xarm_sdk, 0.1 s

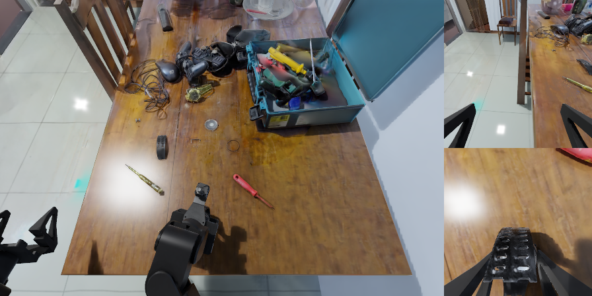R 542 -129 23, 41 -15 -90, -34 -94 0, 48. L 557 230 115, 94 1 -35, 2 -100 1, 99. Base. Camera 421 -180 611, 49 -2 -87, -5 -100 0
right.set_servo_cartesian([541.8, -129.2, 23.0, 180.0, -26.0, -19.6])
right.set_gripper_position(409)
left.set_servo_cartesian([556.6, 230.1, 115.4, 177.9, -69.4, 3.0])
left.set_gripper_position(845)
base.move(0.0, 0.0, 0.0)

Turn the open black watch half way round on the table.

right.set_servo_cartesian([541.5, -126.3, 19.5, 180.5, -25.4, -19.7])
right.set_gripper_position(50)
left.set_servo_cartesian([556.6, 230.0, 115.7, 177.9, -69.4, 3.0])
base.move(-0.1, -0.2, 0.0)
